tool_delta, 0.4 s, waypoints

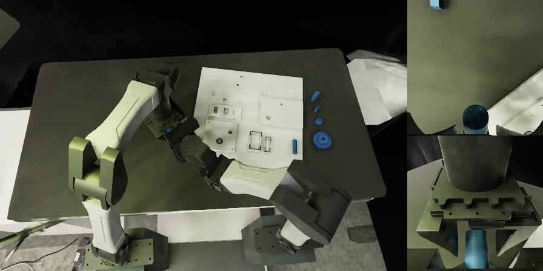R -94 803 326, -57 40 72, 79 0 62, 30. L -107 786 345, -4 100 6, 78 -1 62, 56. Camera 877, -1 92 40, 100 1 0

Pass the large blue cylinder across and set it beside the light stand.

R500500500500500500470 L501500505501499499499
